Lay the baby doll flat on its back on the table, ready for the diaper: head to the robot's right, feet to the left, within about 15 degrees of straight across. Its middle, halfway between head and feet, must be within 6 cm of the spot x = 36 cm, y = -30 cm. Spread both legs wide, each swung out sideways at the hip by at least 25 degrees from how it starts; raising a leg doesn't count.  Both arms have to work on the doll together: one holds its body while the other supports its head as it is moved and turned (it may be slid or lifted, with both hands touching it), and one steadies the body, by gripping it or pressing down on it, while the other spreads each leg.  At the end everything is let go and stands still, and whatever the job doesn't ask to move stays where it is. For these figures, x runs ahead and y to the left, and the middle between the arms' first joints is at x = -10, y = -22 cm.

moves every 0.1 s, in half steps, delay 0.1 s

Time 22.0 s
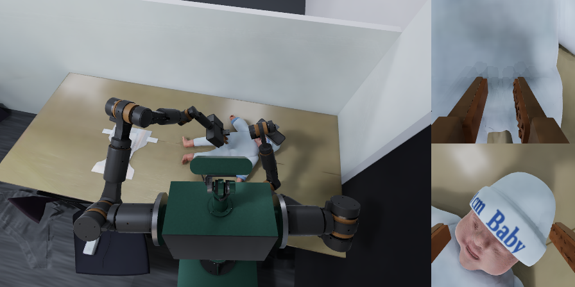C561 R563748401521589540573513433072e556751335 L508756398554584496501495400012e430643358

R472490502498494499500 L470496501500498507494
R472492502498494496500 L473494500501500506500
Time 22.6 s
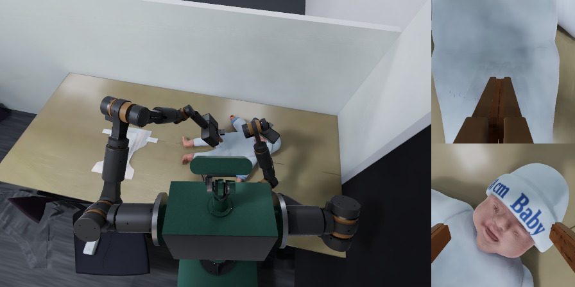C561 R556746401520590539577510437072e553748335 L501755398550587497501495400000e428640356

R472498502498494499500 L471500499500498507500
R482498502 L483500500
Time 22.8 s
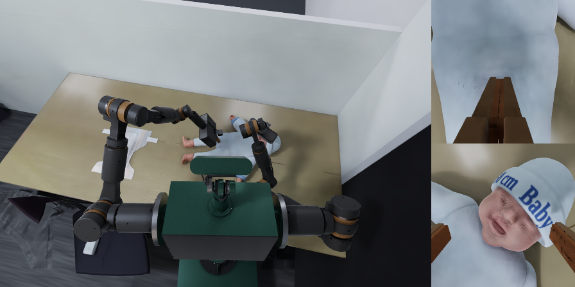C561 R553746401520590538578509439072e552747335 L497755398548588497502496400000e428638355

R483502500500496497500 L483502500500500503500
R477504501500494497500 L476504500501500506500
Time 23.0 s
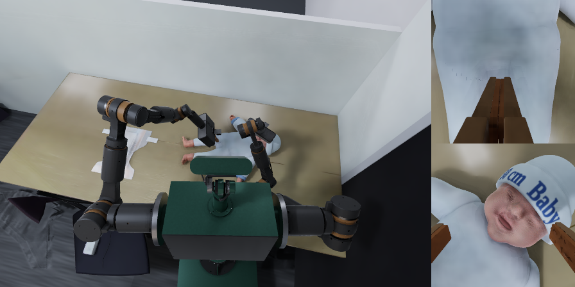C561 R551746401520590539579508440072e551746335 L496755398546589497502496400000e428638355

R472504502498494499500 L473504500501500506500
R472504502498494499500 L473504500501500506500
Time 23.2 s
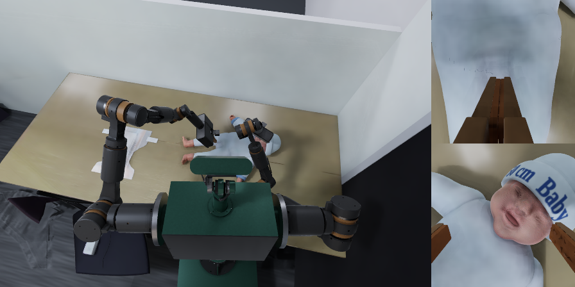C561 R549746402520590539581507442072e550746334 L493756398544590497502496400000e428637354

R482502502 L481504499
R483504503498496499500 L483504500500498503500
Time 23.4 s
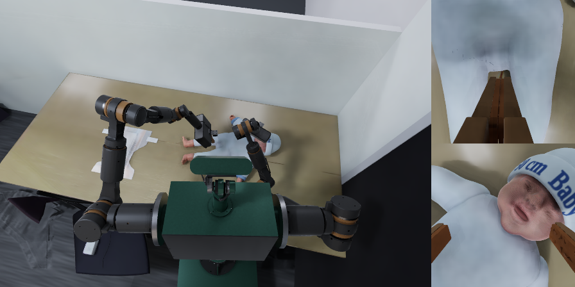C561 R546747402520590539582507443072e549746334 L490756398543590498503496400000e428636354

R477508501497494498500 L476508500501498506500
R474510501500494497500e482496487 L473508500500500507500
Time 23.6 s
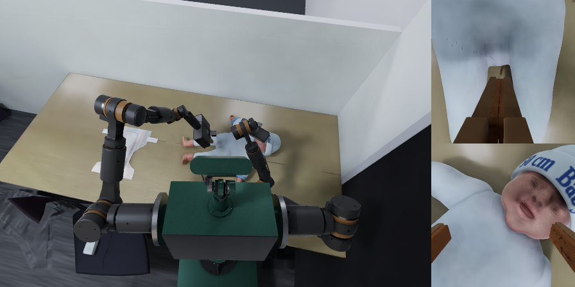C561 R544747402519590538583506444072e548745333 L488757398542591498503496400000e427636354

R474510501500494497500e483498485 L473508500500500507500
R481508499 L483506500
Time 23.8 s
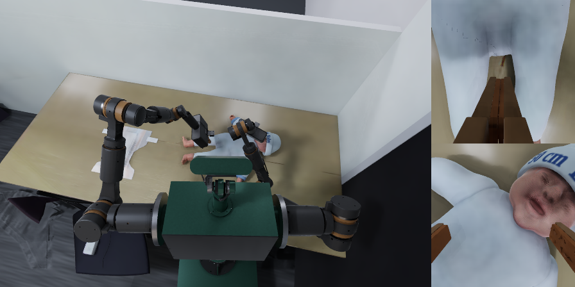C561 R541748402520590539584505446072e546745332 L485758398539592498504497400000e427635353

R484508501498496499500 L484508498e489500505
R480514500498494499500 L478512499499500504500e491500506
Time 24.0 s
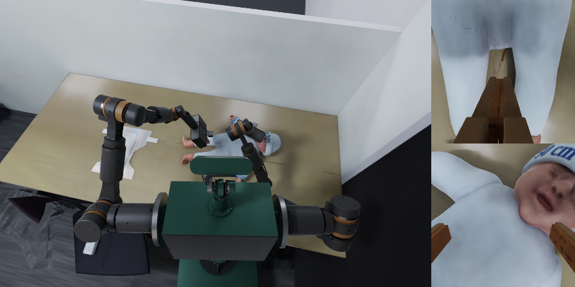C561 R539749403519590539585504447072e545745331 L484758398538592498504497400000e427635353

R477516501498494499500 L476514500500498507500
R477516501497494498500 L476514500501498506500
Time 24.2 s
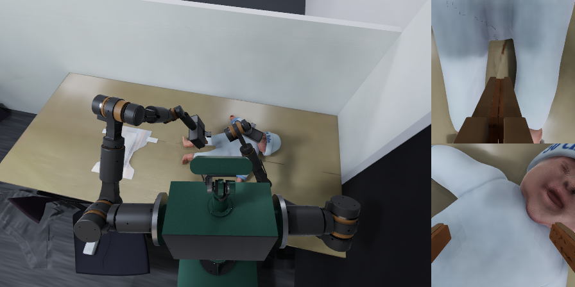C561 R537750403519590539586504449072e545745331 L481759398536593499504497400000e426635354

R484510501 L483510500
R487514501500496497500 L486512499500500503500
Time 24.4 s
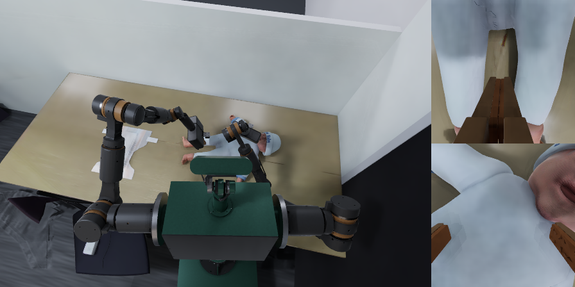C561 R535752403519591538587502451072e544745330 L479761398535594499505497400000e426635354

R487520501500494497500 L481516499501500506500
R486522499498494499500 L478520499500500507500
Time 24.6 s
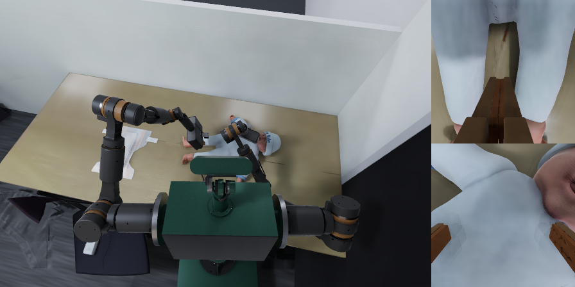C561 R534754403519590538588502452072e544745329 L477762398533594499505498400000e426636354

R484522501498494499500 L478520499500500507500
R488516499 L487514498
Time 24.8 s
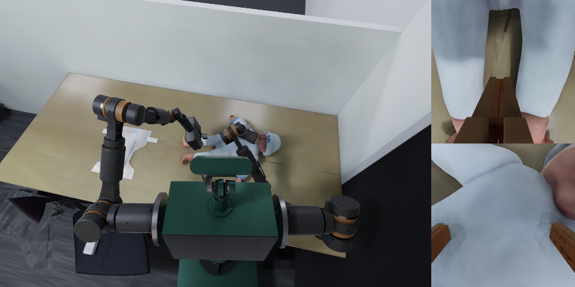C561 R532756403519590538589501454072e544746328 L475764398531595500505498400000e427636354

R496510499 L491516499500500503500
R500508500 L488522499499500504500
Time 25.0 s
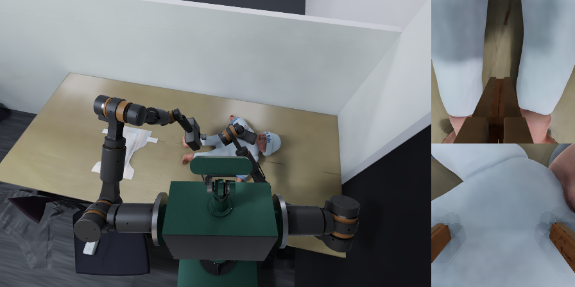C561 R531757403519591538589501455072e544747328 L473765398530595500505498400000e427637355

R500508500 L486526499501498506500
R500510500 L486526499501498506500
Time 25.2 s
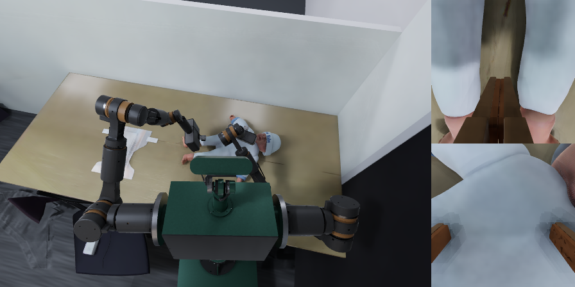C561 R531758403518591538589501455072e544747327 L472768398528596500505498400000e428638355

R500506500 L492518497
R500506500 L496520499499500504500
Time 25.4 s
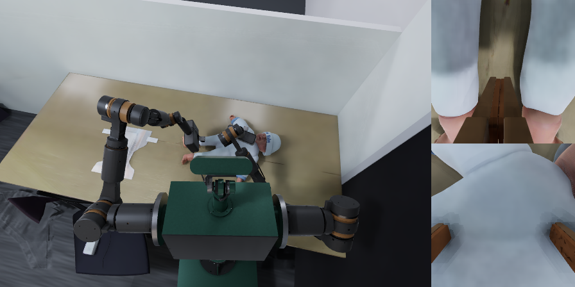C561 R531759403518591538590501456072e544747327 L471770398526596500506499400000e429639356

R500506500 L496524499501500506500
R500508500 L497528498501500506500
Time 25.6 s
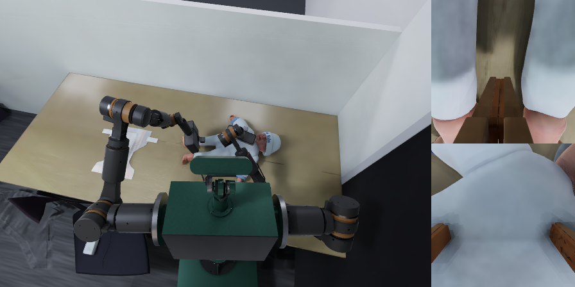C561 R530759403518590538590501456072e544747326 L470772398525597500506499400000e430640356

R500508500 L497530498500500507500
R501506498 L497520498
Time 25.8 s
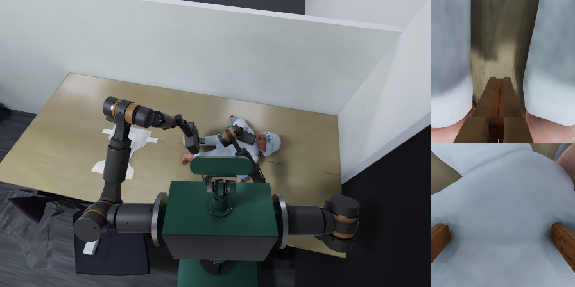C561 R530760403518590539590501456072e544748326 L470775398522597501506499400000e432642356

L497508510499500502540
L498504523500500500540
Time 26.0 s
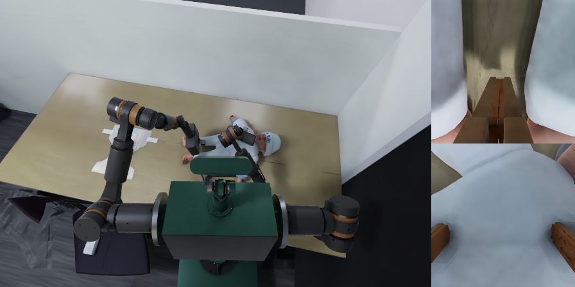C561 R530760403518590539590501456072e544748326 L470777398521598500505499400004e434644356

L497504528500500500540
L497504528500500500540
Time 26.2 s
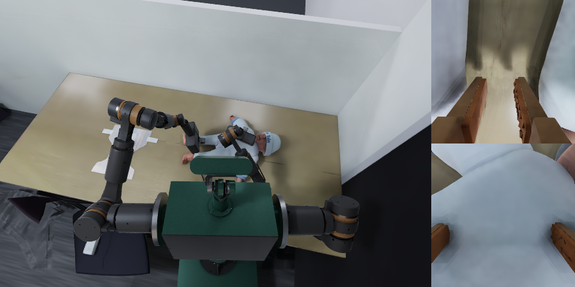C561 R530760403518590539590501456072e544748326 L469777401521598501506499400024e434645357

L499504522500500500540
L499502519500500500530
